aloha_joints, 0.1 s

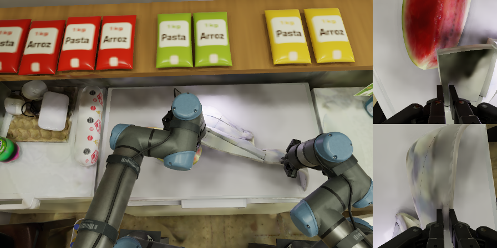R joints -53 -62 -133 -66 89 137, 338 -219 188, 13 8 -99, -98 18 -12, 9. L joints -97 -81 -117 -69 84 -88, 394 91 206, 4 -11 -99, 98 -17 6, 9. Camera 78 93 1122, 38 5 -92, 6 -100 -3
[-1.701, -1.405, -2.047, -1.211, 1.471, -1.540, 0.10, -0.922, -1.087, -2.326, -1.146, 1.552, 2.385, 0.11]

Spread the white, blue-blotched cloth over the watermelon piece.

[-1.661, -1.390, -2.062, -1.215, 1.470, -1.510, 0.00, -0.885, -1.112, -2.314, -1.132, 1.546, 2.422, 0.00]
